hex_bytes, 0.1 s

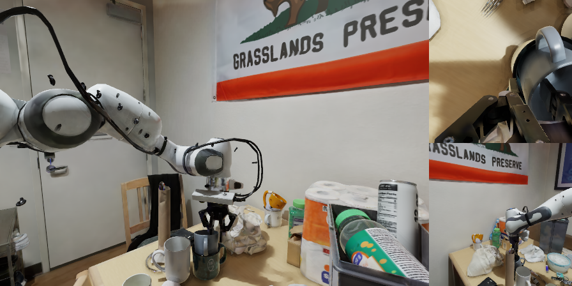R 8 416 695, -4 99 -15, -95 1 32, 31. Camera 545, 0 12 99, 100 0 0

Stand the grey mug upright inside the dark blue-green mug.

8057FE75F800800800A31
